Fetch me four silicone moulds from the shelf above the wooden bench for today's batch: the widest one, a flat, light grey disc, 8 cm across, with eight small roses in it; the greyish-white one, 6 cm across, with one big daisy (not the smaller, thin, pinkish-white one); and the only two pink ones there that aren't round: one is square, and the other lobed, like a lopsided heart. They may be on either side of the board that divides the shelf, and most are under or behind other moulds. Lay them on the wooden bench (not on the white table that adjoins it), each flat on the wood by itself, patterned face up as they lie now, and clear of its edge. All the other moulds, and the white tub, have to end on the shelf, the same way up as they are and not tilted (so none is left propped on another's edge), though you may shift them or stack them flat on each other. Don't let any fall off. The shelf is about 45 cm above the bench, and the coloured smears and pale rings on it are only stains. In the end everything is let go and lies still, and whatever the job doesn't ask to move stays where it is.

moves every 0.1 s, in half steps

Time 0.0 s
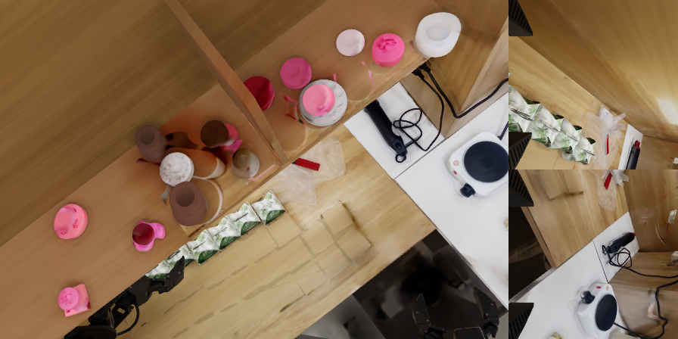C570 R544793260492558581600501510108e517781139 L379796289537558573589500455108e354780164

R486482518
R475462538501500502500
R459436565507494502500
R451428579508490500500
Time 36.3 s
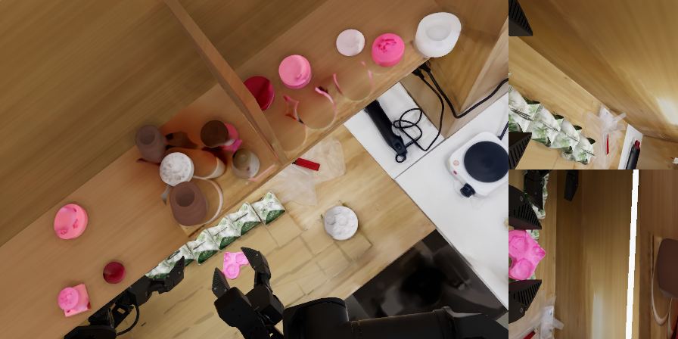C570 R432748273451558565580501559063e548710230 L379796289537558573589500455108e354780164

R496580486496502501490
R499580490496504501490
R499580488496504499490
R501578487498504499490
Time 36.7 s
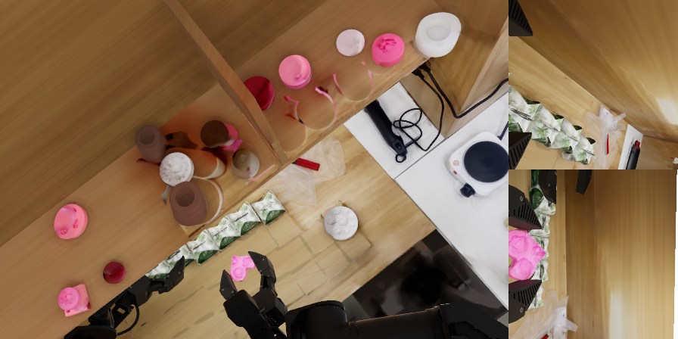C570 R433762273453558567583501556063e547721230 L379796289537558573589500455108e354780164

R498578486498504499490
R500580485496504499490
R499578488496504501490e494568487
R501578487e495570483
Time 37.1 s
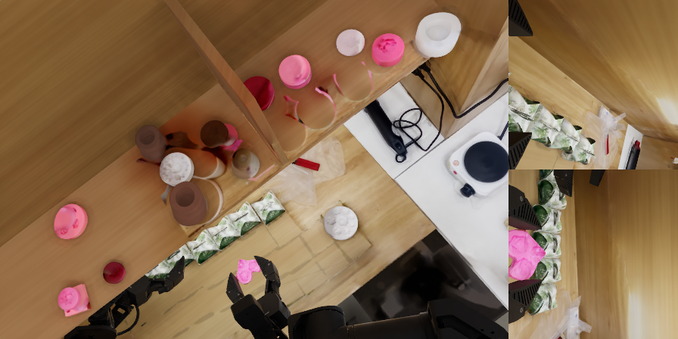C570 R433776271455558569584501554063e546732229 L379796289537558573589500455108e354780164

R500580485496504499490
R501578487496504499490
R499578488496504499490
R501578487
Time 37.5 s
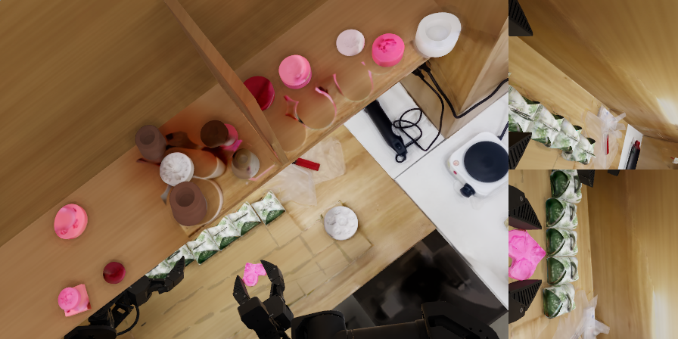C570 R433791270458558569586501551063e544742225 L379796289537558573589500455108e354780164

R501576487498504501490e493556473
R501576487e492558469
R498578486496502501490
R499576488498504499490
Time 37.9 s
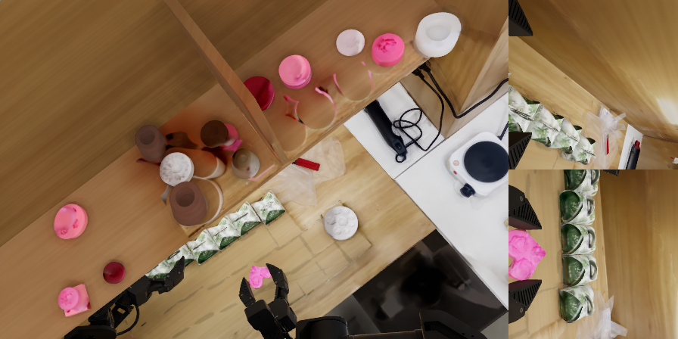C570 R434805270460558571587501548063e543752221 L379796289537558573589500455108e354780164

R499548488
R497540488
R498540494
R499548490e496530476
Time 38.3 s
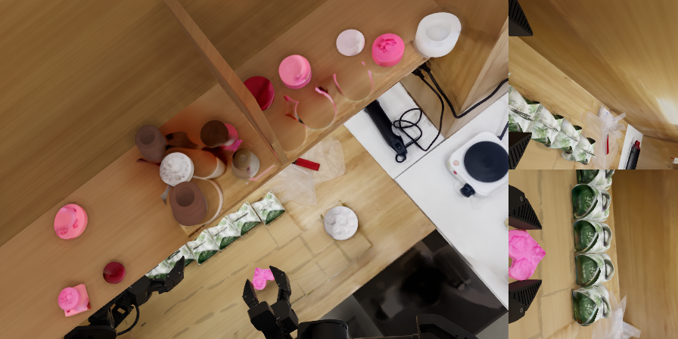C570 R434813269461559571588501548063e542756218 L379796289537558573589500455108e354780164

R498532492498502501490e495524481
R498524494
R497520497
R496522493
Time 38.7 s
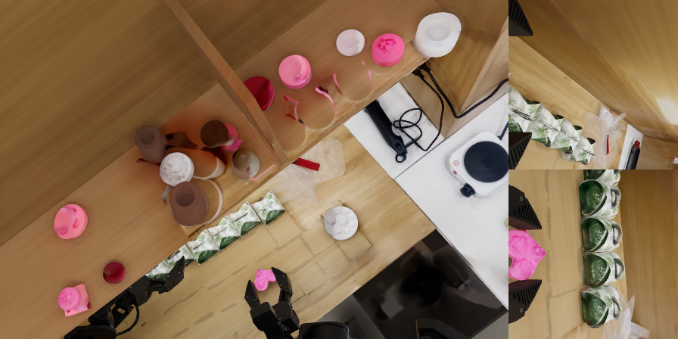C570 R434818269462559571589501546063e541759216 L379796289537558573589500455108e354780164

R496518493
R497516495
R497516495
R497516495
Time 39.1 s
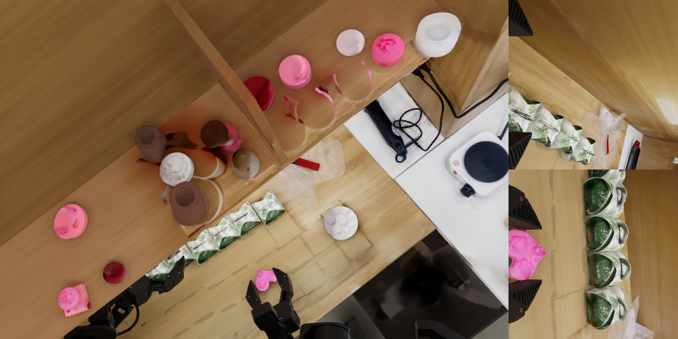C570 R434821268462559571589501546063e540760215 L379796289537558573589500455108e354780164

R496514493
R497510495
R497504495
R497502495
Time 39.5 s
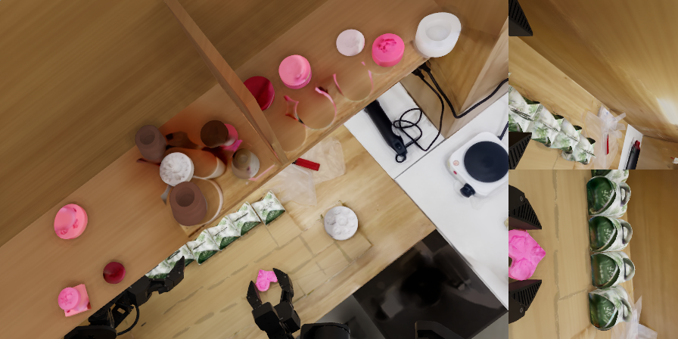C570 R435823268462559571589501546063e540761215 L379796289537558573589500455108e354780164

R495502495
R495502495
R497502495
R497500497
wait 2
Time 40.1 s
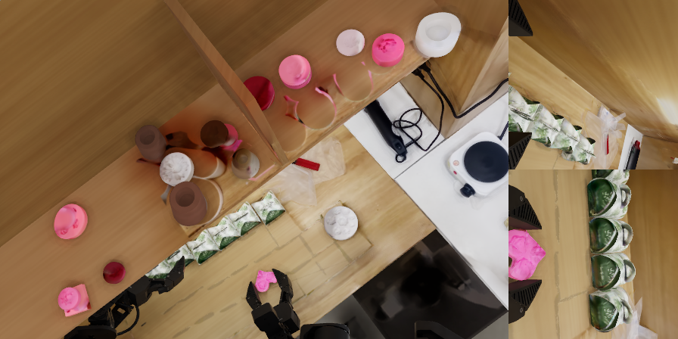C570 R434823268462559571588502547063e540761215 L379796289537558573589500455108e354780164

R500498500500500500514
R500496500500500500513
R497466497500496500510
R492440494500492500500
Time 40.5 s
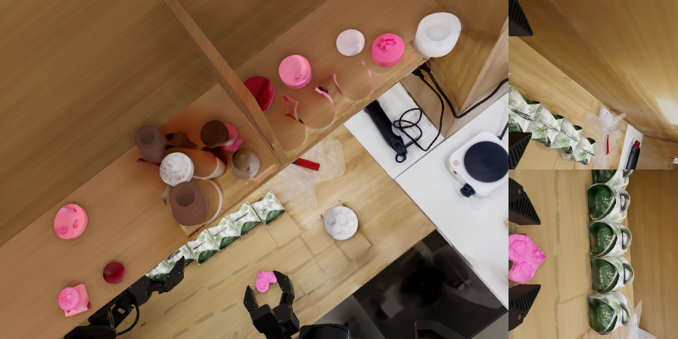C570 R433819266460560569587502549074e541759216 L379796289537558573589500455108e354780164

R480404503503486503500
R471388506505480503500
R465376509507474502500e515452525
R462376506505472503500e513452524
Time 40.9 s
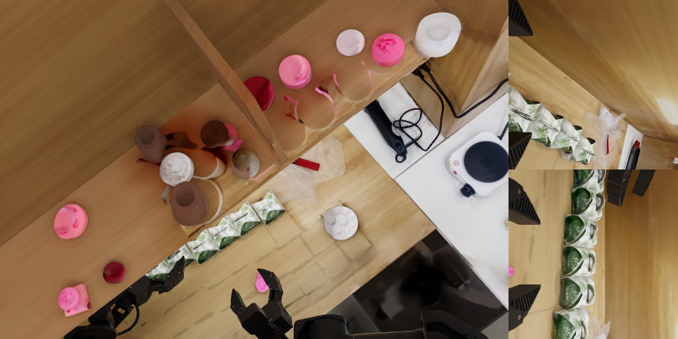C570 R427799265448559562578503562075e544749221 L379796289537558573589500455108e354780164

R465376507505474503500
R464376505507474502500
R466374503507474502500
R466374497507474504500e499440527
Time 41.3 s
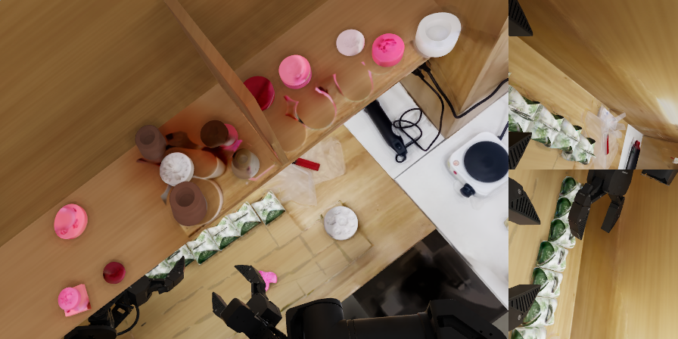C570 R419776264436557551564503577075e545736228 L379796289537558573589500455108e354780164

R469374492507474504500e497444521
R471376485505474503500
R475374484505476503500
R479376483507476502500
